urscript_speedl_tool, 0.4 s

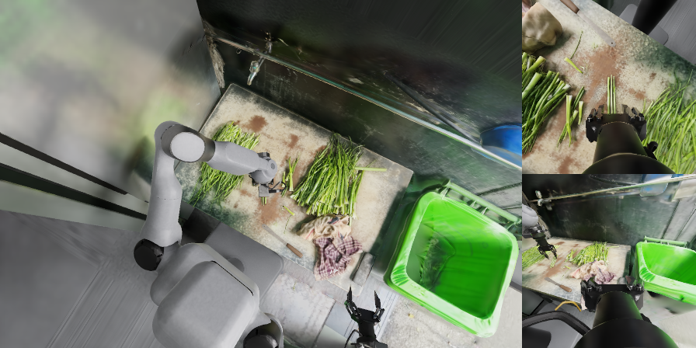R 373 1100 -161, 19 58 80, 97 0 -22, 88. L 10 1290 264, -1 100 0, -100 -1 -6, 49. Camera 1308, 0 97 24, 100 0 0

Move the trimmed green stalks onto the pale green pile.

speedl(in_tool([0.000, 0.000, 0.000, 0.00, 0.00, 0.00]), a=5) # right
rq_move(0) # right
speedl(in_tool([0.001, -0.001, 0.006, 0.00, 0.01, 0.00]), a=5) # left
rq_move(169) # left
